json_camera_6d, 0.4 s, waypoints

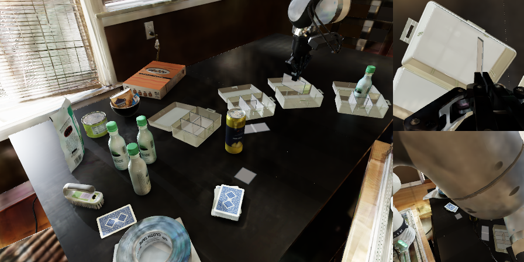R 395 -214 978, 4 80 59, -84 35 -41, 5. Camera 546, -3 -80 -60
{"arm": {"position": [0.395, -0.214, 0.978], "rotation": [0.536, 0.484, -0.692, -0.844, 0.347, -0.410], "gripper": 0.005}}

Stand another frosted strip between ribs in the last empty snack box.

{"arm": {"position": [0.401, -0.203, 0.987], "rotation": [0.536, 0.462, -0.706, -0.840, 0.371, -0.395], "gripper": 0.000}}
